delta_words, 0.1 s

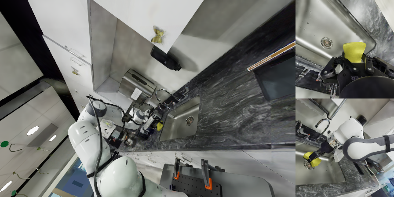R -351 384 928, 0 99 16, -100 -1 7, 66. Camera 477, -19 13 97, 55 84 0

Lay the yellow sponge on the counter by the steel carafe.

R left 34 down 10 away 34 tipnear 1 close 40
